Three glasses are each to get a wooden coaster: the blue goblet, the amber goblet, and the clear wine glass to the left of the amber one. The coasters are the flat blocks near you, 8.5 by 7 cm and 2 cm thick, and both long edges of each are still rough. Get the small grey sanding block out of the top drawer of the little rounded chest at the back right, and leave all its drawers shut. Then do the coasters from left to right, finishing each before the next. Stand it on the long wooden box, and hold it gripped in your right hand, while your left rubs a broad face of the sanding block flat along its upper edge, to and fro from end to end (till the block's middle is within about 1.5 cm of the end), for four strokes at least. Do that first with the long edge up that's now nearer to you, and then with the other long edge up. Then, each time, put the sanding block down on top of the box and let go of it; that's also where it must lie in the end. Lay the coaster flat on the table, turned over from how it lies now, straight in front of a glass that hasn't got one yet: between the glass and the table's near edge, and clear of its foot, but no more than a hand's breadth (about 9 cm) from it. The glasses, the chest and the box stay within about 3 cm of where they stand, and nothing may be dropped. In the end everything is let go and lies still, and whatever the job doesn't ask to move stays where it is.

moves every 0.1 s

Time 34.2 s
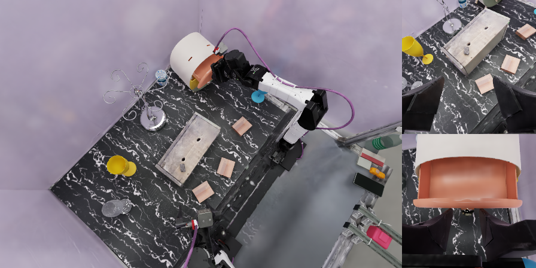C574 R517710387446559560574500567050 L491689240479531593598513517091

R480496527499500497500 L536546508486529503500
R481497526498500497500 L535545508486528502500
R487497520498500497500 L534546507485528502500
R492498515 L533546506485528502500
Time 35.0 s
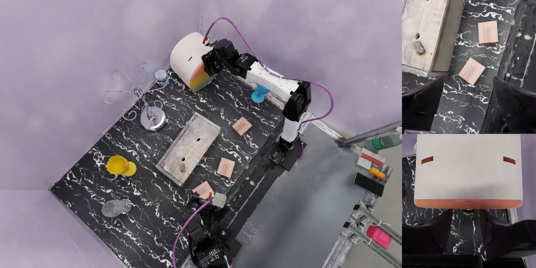C574 R508709397447562558574500567050 L505716246522559578591516462091

R503497503 L506550501488530502500
R503497503 L505549499489531501500
R503497503 L505547498490530501500
R502498502 L506540497492528500500
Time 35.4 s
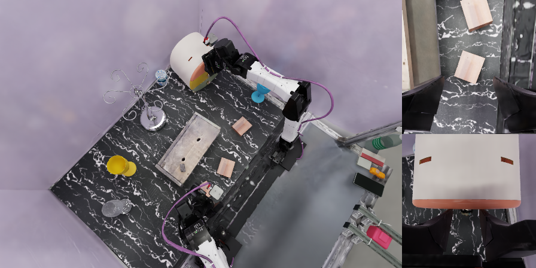C574 R509709397448562558574499567050 L504732248538571559578509439091

R501498501 L507531497494523499500
R500498500 L508524497496519499500
L507517498497516498500
L507513498497514498500
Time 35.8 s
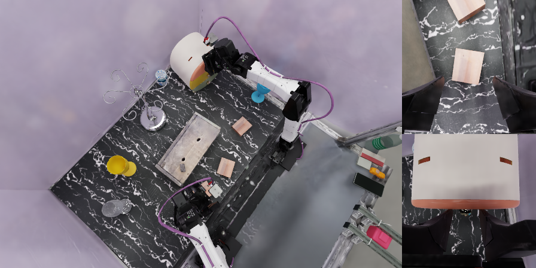C574 R509709398448562558574499567050 L503741248546575548567506426091

L506512498497512498500
L506508498498510498500
R500498500 L506505498498509498500
L506504498497508498500
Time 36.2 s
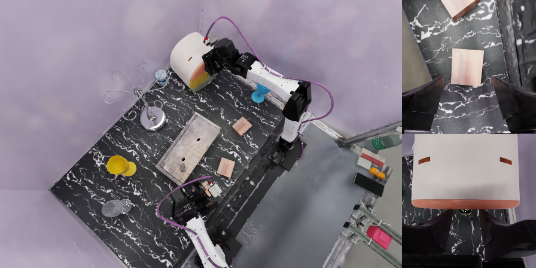C574 R509709398448562558574499567050 L503745248549576542561504421091

L505505497497508498500
L506506496496507498500
L506504495496506498500
L507501495497505498500
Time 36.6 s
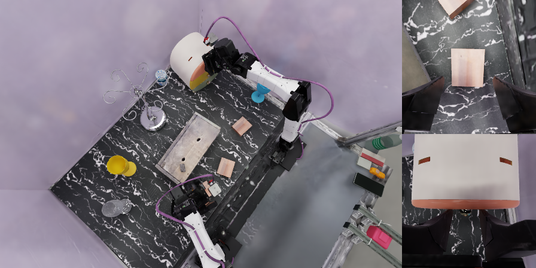C574 R509709398448562558574499567050 L502747249550577539557504418091

L507498495498504497500
L507497495498503497500
L507497495498502497500
L507497495498502496500
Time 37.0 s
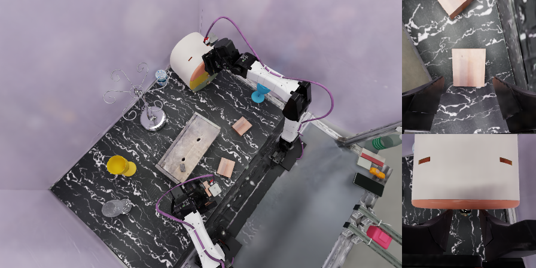C574 R509709398448562558574499567050 L502747249550577538556504417091

L507498495498501497500
L506498496498501497500
L505499498
L503498499
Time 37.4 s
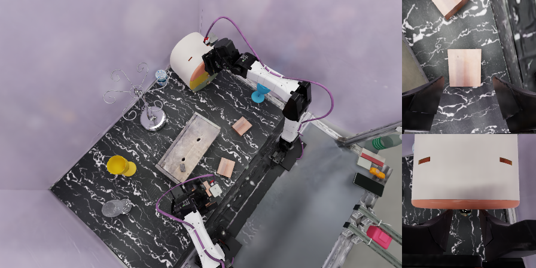C574 R509709398448562558574499567050 L503747248552578536555501417091

L502499501
L501499502
L501499502
L501499502
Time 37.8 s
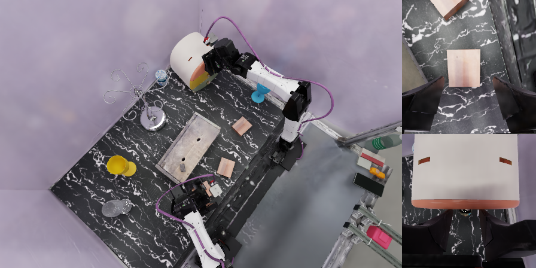C574 R509709398448562558574499567050 L504747247553577535555501416091

L501499502
hold
hold
hold
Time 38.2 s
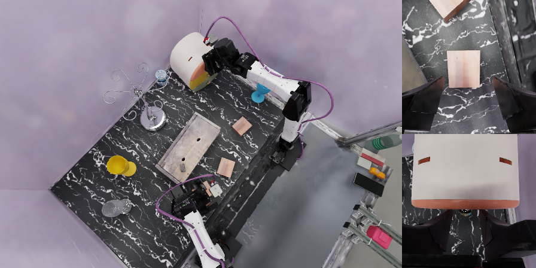C574 R509709398448562558574499567050 L504747248553577536555501416091

hold
L498504501
L496507502
L494514504501499500500
L492518505
L492519505
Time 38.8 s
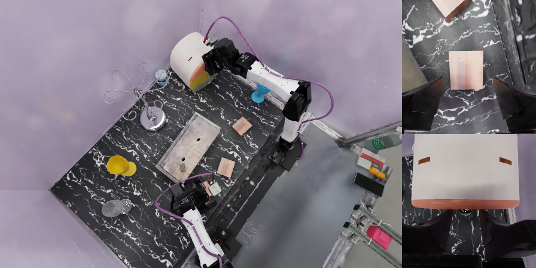C574 R509709398448562558574499567050 L503749249554577535555500416091

L495520501
L497519499
L498517497
L498516497
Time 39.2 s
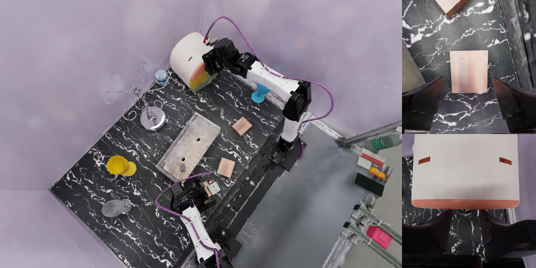C574 R509709398448562558574499567050 L502753250553576536555501416091

L498515497
L498515496
L498514496
L499512495
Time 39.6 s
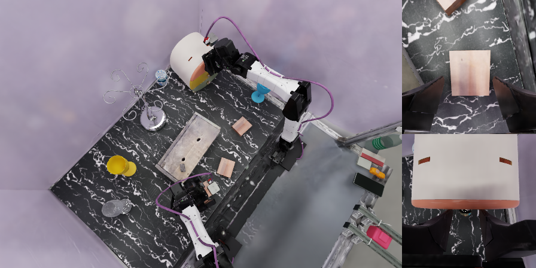C574 R509709398448562558574499567050 L502756251553576536555502416091

L499509495
L499508495
L499507494
L500507494
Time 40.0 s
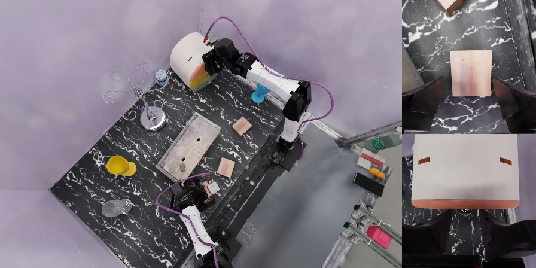C574 R509709398448562558574499567050 L502756251553576537554502416091

L500507494
L500506494
L500503497
hold
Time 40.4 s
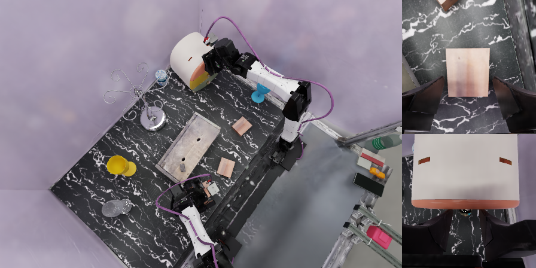C574 R509709398448562558574499567050 L502758249553576536555501417091

hold
hold
L500500500500500500460
L500500500500500500460
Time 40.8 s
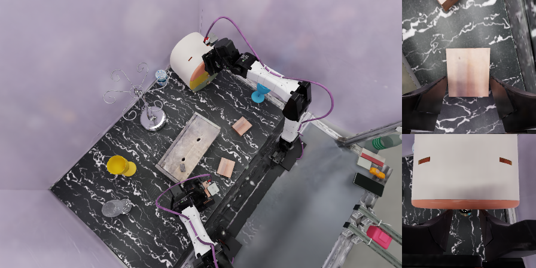C574 R509709398448562558574499567050 L502758249553576536555501417077

L500500500500500500460
L500500500500500500460
L500500500500500500460
L500500500500500500460
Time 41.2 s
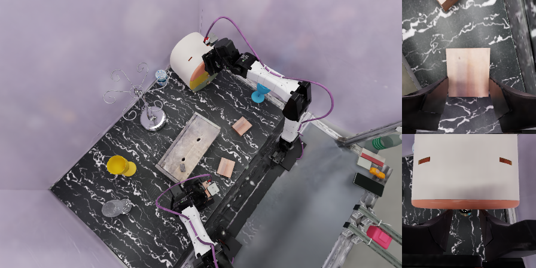C574 R509709398448562558574499567050 L502758249553576536555501417072

R506500492 L501497499
R513500485 L501494499
R517501471500497502500 L504485497
R518503461499494503500 L506477496
R498505461499488507500 L508467497
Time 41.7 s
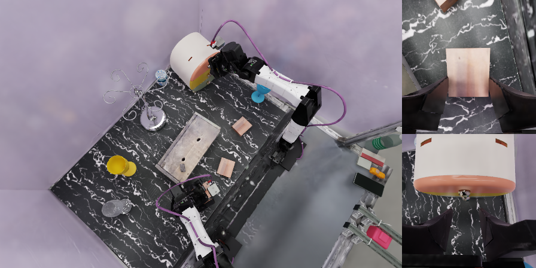C574 R516707391446561558573500568050 L503756248553576536555501417072

R476505463499482510500 L509461500
R469508474499484508500 L506468502
R463513472498481508500 L510469506501498500490
R463513470498479508500 L513469508500497500490
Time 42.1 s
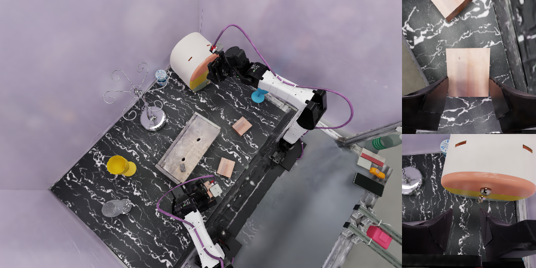C574 R510704384434555551564507577050 L504749249553576538555503416072

R469515475498482506500 L511472508500497500490
R468515469499479507500 L510467513501496501490
R467514465499477508500 L510466514501495501490
R465516458500474510500 L513462517501495501490
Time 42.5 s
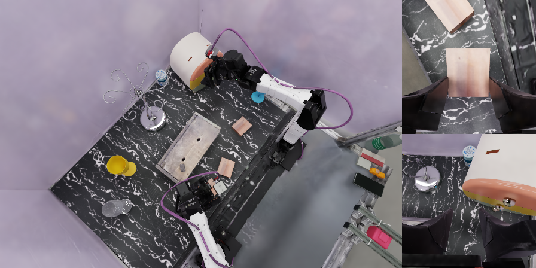C574 R502704377421548539550512586050 L508743251553576538556503417072

R463514453500471511500 L514458518502494502490
R466511451501470512500 L512457518502493502490
R469508450501470512500 L511459517501492503490
R473509449502470512500 L511459517501492503490
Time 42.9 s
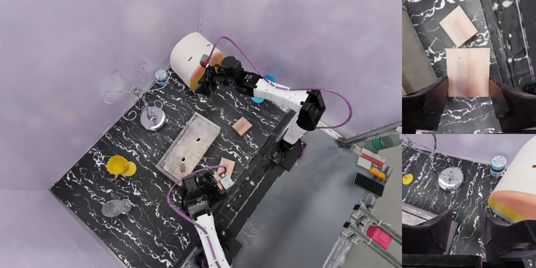C574 R493703364408536515522516596050 L514731258552574541557506418072

R476511447502470512500 L510460516501492504490
R481513445502469511500 L510459516501492504490
R485513445503469511500 L509459516501492504490
R489513444503469511500 L506460517501492504490
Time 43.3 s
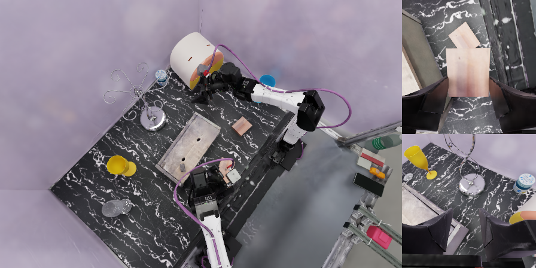C574 R488702350403524491494515599050 L518720263550574544559508420072

R492515444503470511500 L503464518501491503490
R497516443503470510500 L492473519500491503490
R500517444504470510500 L483480520500491504490
R504517445504469510500 L473484521500492504490
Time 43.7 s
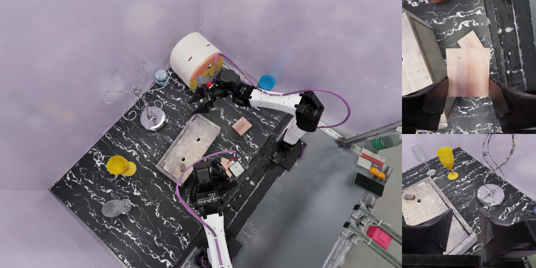C574 R487700337406514470471509595050 L519713268548574547562509422072

R507518446505469509500 L467485522501493505490
R512520447505470509500 L462484523502493505490
R515523447505470508500 L463485523503495505490
R519524448505470507500 L464484522504496505490
